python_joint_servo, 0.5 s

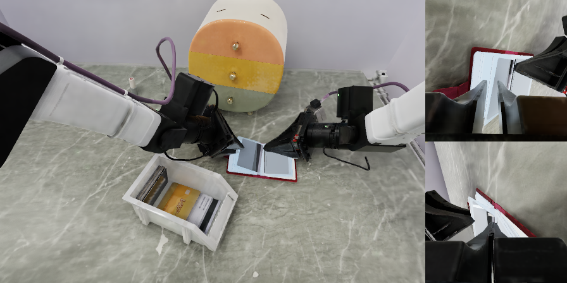R joints -1 121 56 17 -51 40, 406 -166 18, 44 77 -46, -9 -47 -88, 0. L joints -39 125 74 14 8 -59, 393 -83 28, 52 -61 -60, 4 -69 73, 12. Camera -14 -20 501, 66 -1 -75, 1 -100 3
right.servo_j([-0.015, 2.112, 0.972, 0.303, -0.891, 0.705])
right.gripper.move(0.000)
left.servo_j([-0.684, 2.187, 1.285, 0.251, 0.142, -1.023])
left.gripper.move(0.012)

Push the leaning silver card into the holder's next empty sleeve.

right.servo_j([-0.002, 2.115, 0.969, 0.292, -0.910, 0.697])
left.servo_j([-0.684, 2.188, 1.286, 0.251, 0.142, -1.025])
left.gripper.move(0.013)
